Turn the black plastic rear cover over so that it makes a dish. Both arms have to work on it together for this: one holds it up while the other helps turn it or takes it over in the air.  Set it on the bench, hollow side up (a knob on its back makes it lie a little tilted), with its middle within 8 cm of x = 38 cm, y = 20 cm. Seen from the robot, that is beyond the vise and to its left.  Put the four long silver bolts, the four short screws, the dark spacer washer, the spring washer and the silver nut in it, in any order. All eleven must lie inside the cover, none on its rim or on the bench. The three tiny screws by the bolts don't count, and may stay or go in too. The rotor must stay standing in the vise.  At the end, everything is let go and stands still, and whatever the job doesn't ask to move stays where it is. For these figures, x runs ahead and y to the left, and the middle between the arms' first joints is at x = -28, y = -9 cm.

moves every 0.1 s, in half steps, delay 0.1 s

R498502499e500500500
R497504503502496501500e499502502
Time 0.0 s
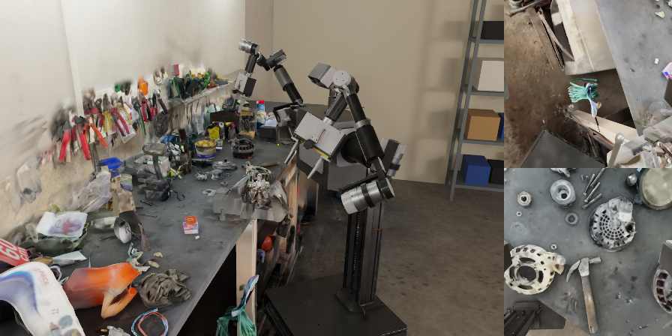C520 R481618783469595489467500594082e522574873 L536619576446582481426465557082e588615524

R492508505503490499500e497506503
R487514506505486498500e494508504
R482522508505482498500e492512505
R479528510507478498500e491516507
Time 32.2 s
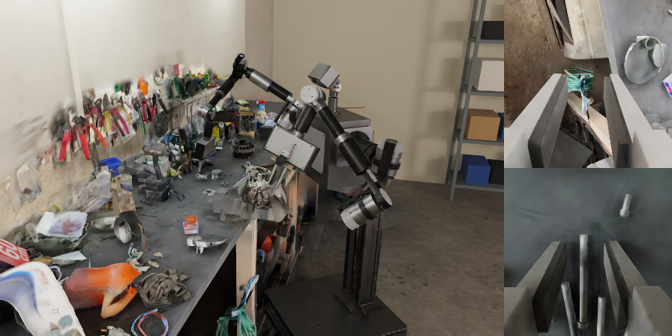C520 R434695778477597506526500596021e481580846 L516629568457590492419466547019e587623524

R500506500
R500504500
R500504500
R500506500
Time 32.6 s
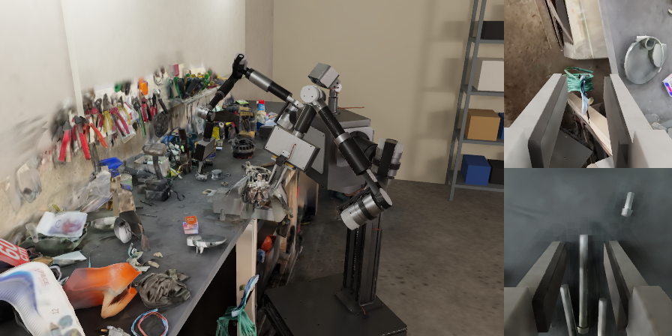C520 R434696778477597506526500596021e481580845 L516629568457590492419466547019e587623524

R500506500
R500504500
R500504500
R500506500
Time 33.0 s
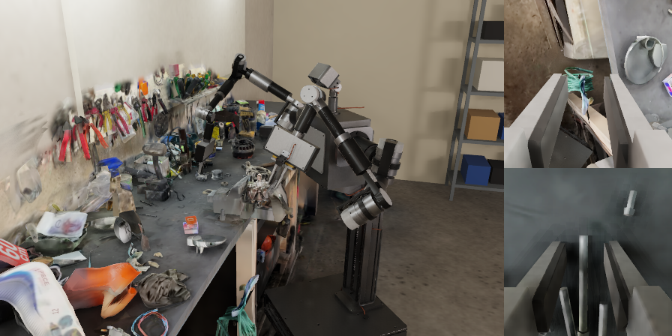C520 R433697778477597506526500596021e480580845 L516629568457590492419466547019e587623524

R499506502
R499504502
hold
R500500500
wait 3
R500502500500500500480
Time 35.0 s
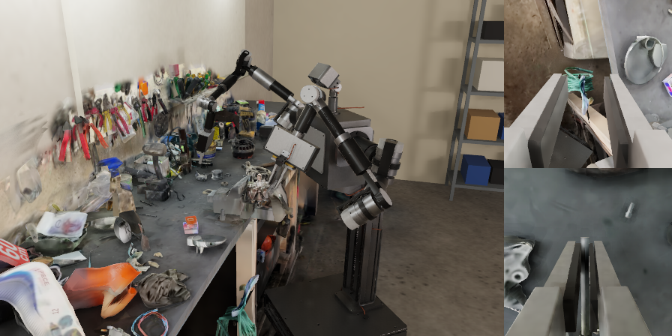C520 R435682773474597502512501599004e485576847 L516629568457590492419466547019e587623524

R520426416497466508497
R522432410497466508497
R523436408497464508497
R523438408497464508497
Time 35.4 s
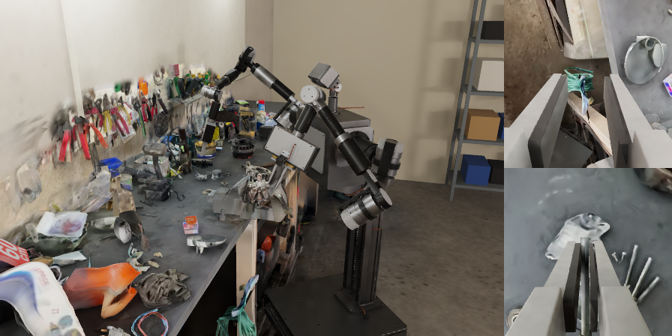C520 R439666756470595492487504599004e487571843 L516629568457590492419466547019e587623524

R523440408495466507497
R525438409495466507497
R525438409498466506497
R523438406498466506497
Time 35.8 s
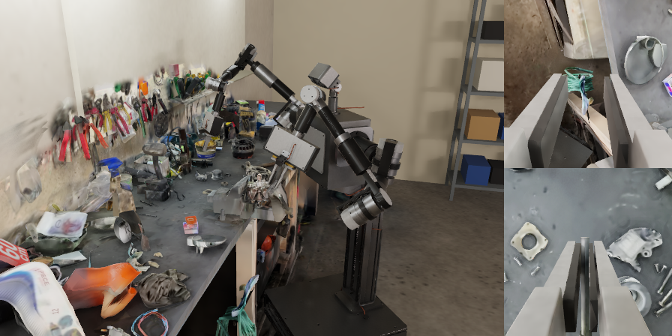C520 R444654737469593482461505592004e486567835 L516629568457590492419466547019e587623524

R523440406497466508497
R525440407497466508497
R525440409497466508497
R525440409495464507497
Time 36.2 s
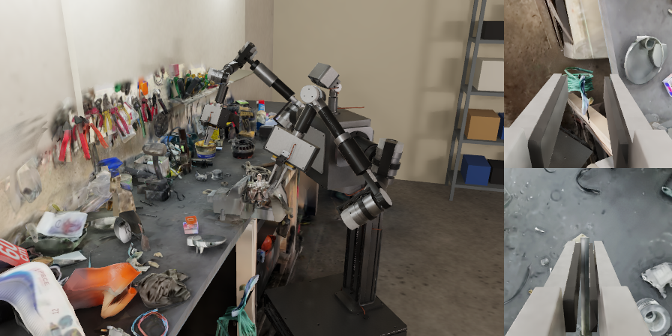C520 R449640717470591472439504579004e484564825 L516629568457590492419466547019e587623524

R525440407496464505497
R525438407498466506497
R525440407498466506497
R527440408495466507497
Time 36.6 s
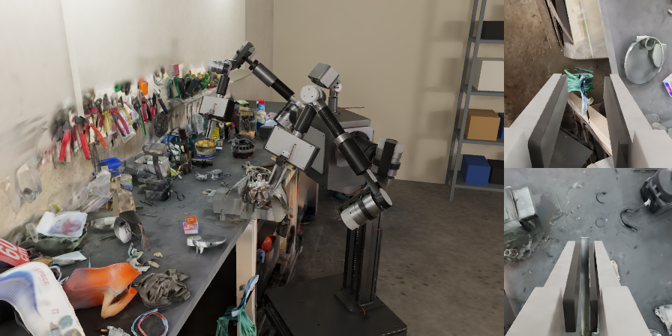C520 R454627698474589463420502560004e482562815 L516629568457590492419466547019e587623524

R515466446497482503497
R505492485
hold
hold
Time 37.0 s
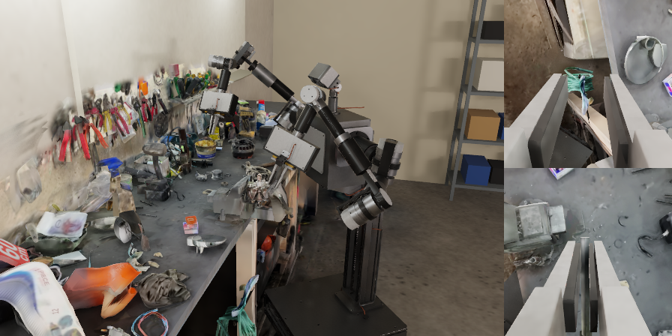C520 R458621688477588459413501550004e481562807 L516629568457590492419466547019e587623524

hold
R495502485499498502497e494504487
R481512446498496506497e482516455
R469528393494492511497e466536413
R464548347490488511497e457558378
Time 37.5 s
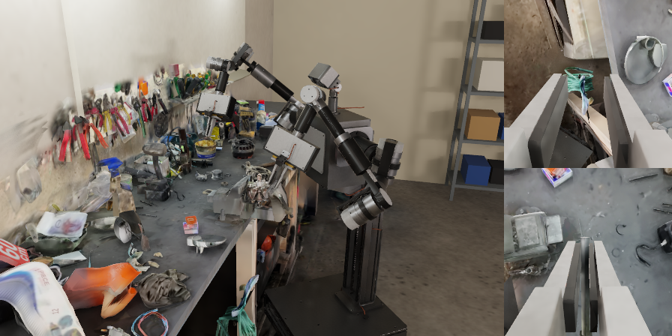C520 R454623681475587457413499549004e478566801 L516629568457590492419466547019e587623524

R473568311488486510497e456584352
R487588291486486510497e465610334
R512604285483486506497e481628331
R535616293484488503497e502640337
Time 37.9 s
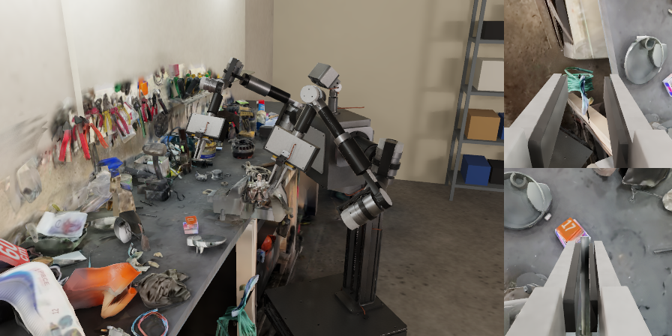C520 R447637641471579446409495541004e471584771 L516629568457590492419466547019e587623524

R552620310485490499497e521642348
R566618337486492497497e538632371
R568604372489494496497e545610399
R561582409493494495497e542582426
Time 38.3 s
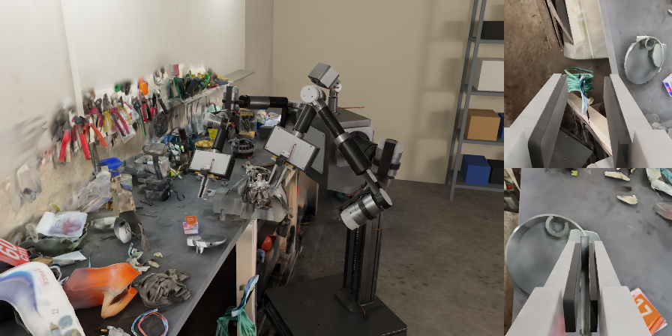C520 R456660605474572436407498536004e475610743 L516629568457590492419466547019e587623524

R540550449497496497497e528550457
R518520481e512520483
R506504496
R500500500
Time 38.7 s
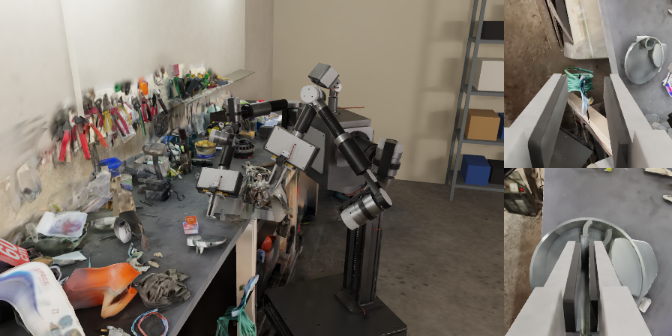C520 R463669595477571434406501534004e480621734 L516629568457590492419466547019e587623524

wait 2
R496534488e508522490
R488600470e524562470
R491620471e529570468
R502568488e517538483
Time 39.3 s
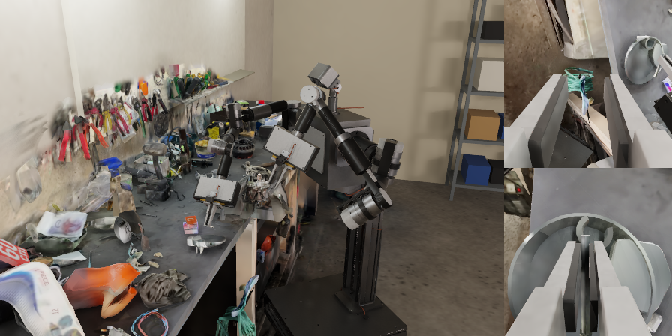C520 R461681591476571433406500534004e482626731 L516629568457590492419466547019e587623524

R503514497
hold
hold
hold
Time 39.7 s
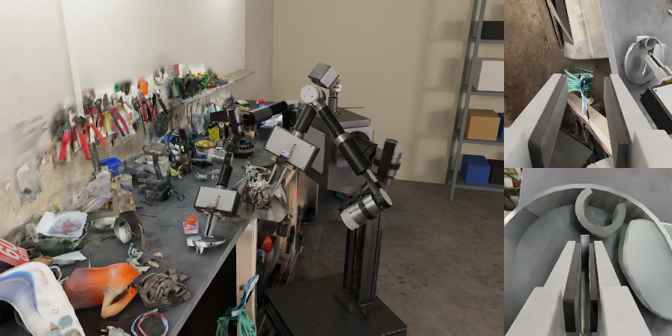C520 R461686590476571434406501534004e484630730 L516629568457590492419466547019e587623524

hold
R500500500500500500514
R500500500500500500508
hold
hold
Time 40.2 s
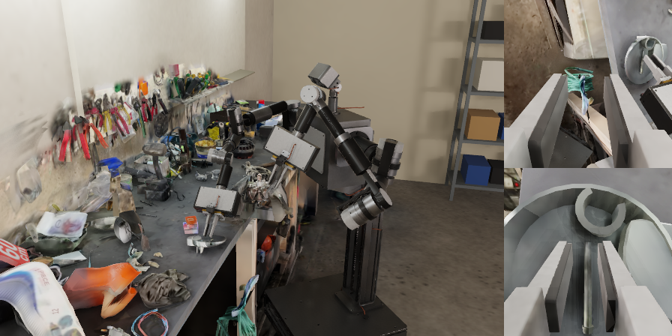C520 R461686590476571434406501534013e484630730 L516629568457590492419466547019e587623524

hold
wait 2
R503480510
R506458519
R502438541503504499500
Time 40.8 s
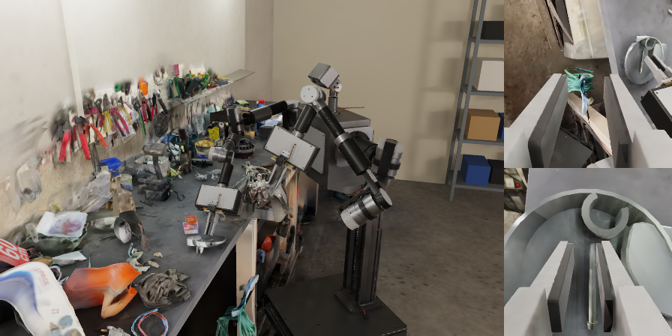C520 R462683591477571433406500533012e483628731 L516629568457590492419466547019e587623524

R497430561506506496500
R494432570507506498500
R492436574507506498500
R493438576507504498500e466462553
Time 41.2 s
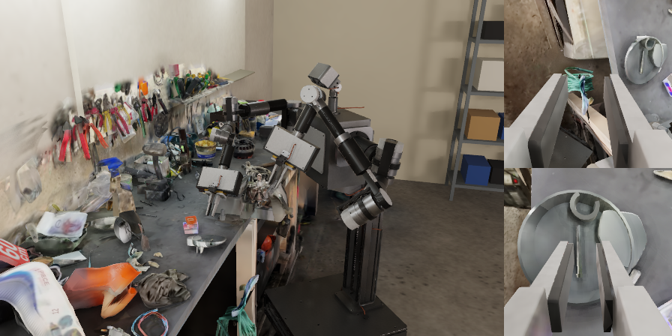C520 R463670604476574438407501537012e476619740 L516629568457590492419466547019e587623524

R491440578508506496500e470466553
R493442578508506496500
R493442578507506498500
R491440578507506498500
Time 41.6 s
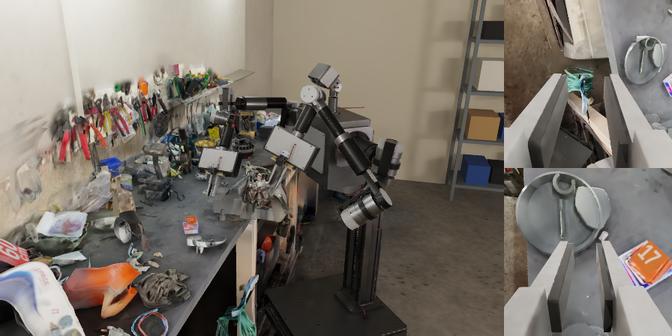C520 R462659620476579444409501541012e470611750 L516629568457590492419466547019e587623524

R493440578505506498500
R494464545
R495488513
hold
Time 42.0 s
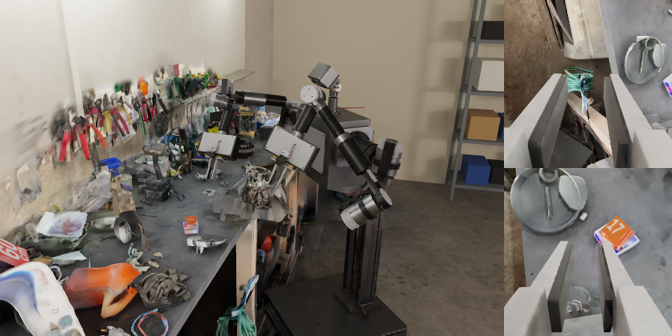C520 R461649633475581447410501544012e466604759 L516629568457590492419466547019e587623524

hold
R490504509503502499500e499496504
R469516540505510498500e492486527
R440530583508522496500e485472558
R412542632512532496500e482458591
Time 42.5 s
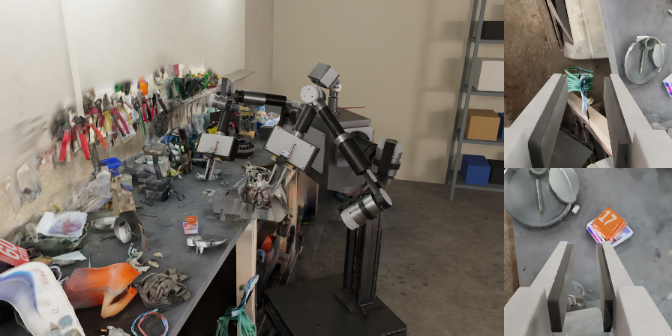C520 R457652638474582450413501549012e465602764 L516629568457590492419466547019e587623524

R395552677515542493500e483448617
R389560717517552487500e490442639
R396564750517562483500e503442654
R417566776514570479500e516446667
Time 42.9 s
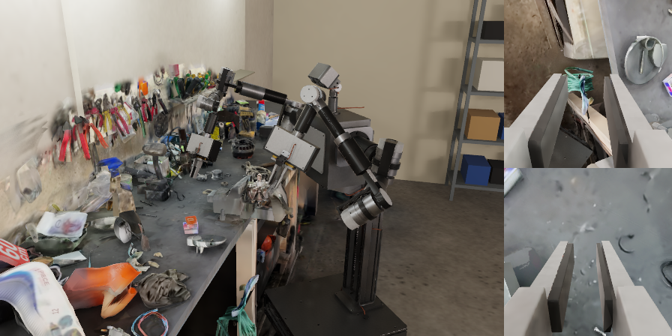C520 R437664677468590470434501575012e463592788 L516629568457590492419466547019e587623524

R447568792511574474500e532452675
R482570789508576471500e544464671
R517570770505576470500e554476660
R548564737503572469500e561486643
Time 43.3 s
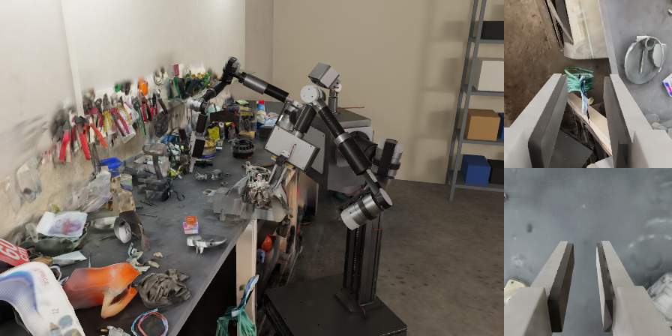C520 R429679736477597494483503599012e470583822 L516629568457590492419466547019e587623524

R566558694500566470500e560496622
R571550649499554474500e553504600
R560536603499540478500e542508573
R539520557498524487500e525506541
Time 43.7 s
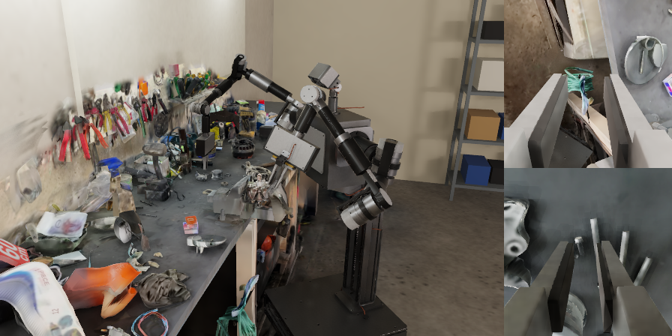C520 R442691774497600501528500596012e480582846 L516629568457590492419466547019e587623524

R516508521499510496500e511502517
R503500503
hold
hold
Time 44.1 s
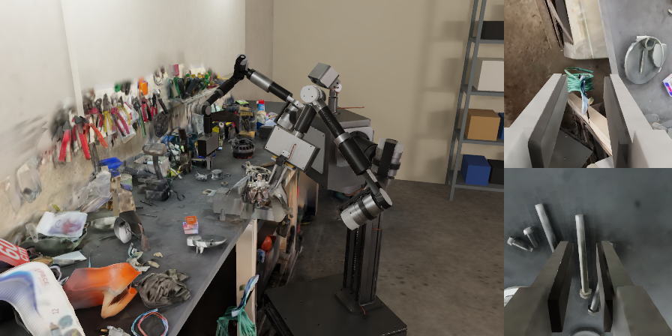C520 R446692778500600500535500594012e483582850 L516629568457590492419466547019e587623524

hold
R498504499
R495508496498498499500
R497506497
R500506500
R500508500
R500510500
